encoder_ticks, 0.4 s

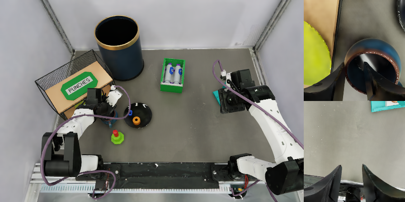R joints 10 67 64 -61 1 1, 237 -264 178, 42 8 -90, 17 -99 0, 37. L joints -2 75 36 -19 7 38, 289 301 47, 52 -14 -84, -60 -76 -24, 33. Camera -157 31 965, 48 3 -87, 1 -100 -3
2167,2806,2771,1355,2056,2054,37,2023,2907,2459,1836,2132,2485,33

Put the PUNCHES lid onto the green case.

2167,2806,2771,1355,2056,2054,37,2023,2905,2463,1843,2127,2487,34
